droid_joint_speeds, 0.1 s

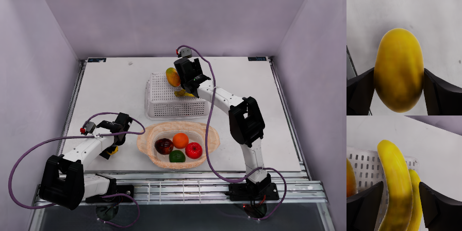R joints 34 123 102 -14 38 1, 525 -70 160, 88 -14 -45, 2 -94 35, 56. L joints -18 72 38 -57 -44 -89, 196 338 60, 22 66 -72, 95 -32 -1, 69. Camera -172 19 959, 50 1 -86, -1 -100 -2

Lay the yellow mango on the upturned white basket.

[0.00, 0.00, 0.00, 0.00, 0.00, 0.00, 0.33, -0.01, 0.01, -0.01, 0.01, 0.00, -0.01, 0.66]
